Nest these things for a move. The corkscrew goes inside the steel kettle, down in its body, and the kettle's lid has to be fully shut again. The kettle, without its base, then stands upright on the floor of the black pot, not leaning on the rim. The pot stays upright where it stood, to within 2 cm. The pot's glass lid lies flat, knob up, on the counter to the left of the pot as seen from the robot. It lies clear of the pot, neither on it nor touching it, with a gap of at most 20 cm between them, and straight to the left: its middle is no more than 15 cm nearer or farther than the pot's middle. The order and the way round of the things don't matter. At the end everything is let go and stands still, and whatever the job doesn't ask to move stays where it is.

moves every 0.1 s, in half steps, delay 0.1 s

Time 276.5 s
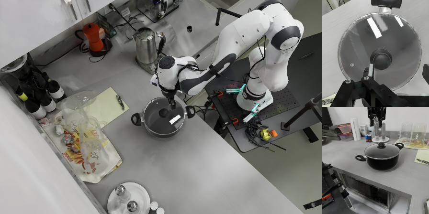C563 R516799407507600497528495404074e618683435

R466526516503496510500
R474518514504496507500
R476514515504496507500
R476512515504496507500
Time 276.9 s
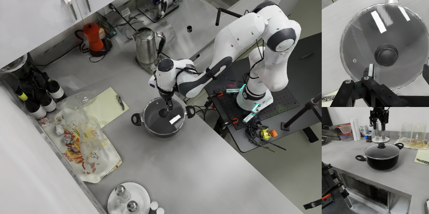C563 R513803408504600498528497404074e614684434

R475512513502498508500
R475512513501498506500
R476514515503498505500
R478510514503498505500
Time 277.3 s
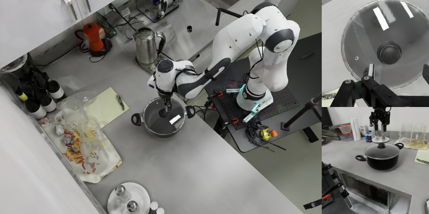C563 R511805408502600499529498404074e613685433

R482506512503498505500
R482502510
R485500510
R487498509
